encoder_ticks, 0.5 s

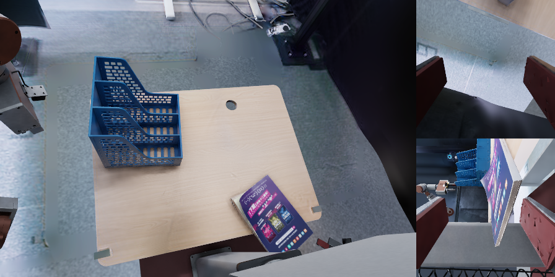R joints 66 -69 -100 -32 149 95 -77, 39 -346 37, 63 77 0, 1 -1 -100, 59. L joints -122 -65 114 -112 -43 127 31, 469 468 325, 0 0 -100, -94 -33 0, 61. Camera 134 250 923, 35 -27 -90, -21 -96 20
2798,1267,905,1685,3743,3124,1175,59,659,1306,3343,770,1555,3498,2400,61

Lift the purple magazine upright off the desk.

2821,1248,922,1727,3717,3139,1171,60,659,1306,3343,770,1555,3498,2400,60
